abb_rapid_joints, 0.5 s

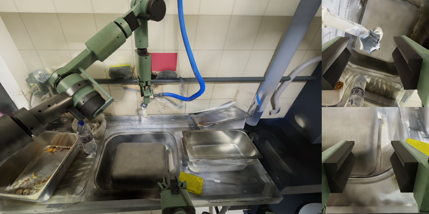R joints 118 -105 -145 -109 -33 103 57, 432 -53 205, 82 5 -58, 6 -100 0, 36. L joints -13 108 -70 -27 -39 118 20, 663 63 470, 1 -1 -100, -94 -34 0, 44. Torso joints 678. Base. Camera 99 0 836, 80 -1 -60, 0 -100 2
T_ROB_R: MoveAbsJ [118.3,-104.6,-144.7,-109.0,-33.3,103.2,56.8], vmax, fine, tool0;
T_ROB_R: g_MoveTo 36.5;
T_ROB_L: MoveAbsJ [-13.1,107.7,-69.7,-27.0,-38.6,118.1,19.6], vmax, fine, tool0;
T_ROB_L: g_MoveTo 43.7;
Set_torso [678.1];
Set_base [0.0,0.0,0.0];

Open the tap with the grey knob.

T_ROB_R: g_MoveTo 37.9;
T_ROB_L: MoveAbsJ [-8.6,106.7,-65.8,-31.5,-41.3,117.1,17.3], vmax, fine, tool0;
T_ROB_L: g_MoveTo 45.3;
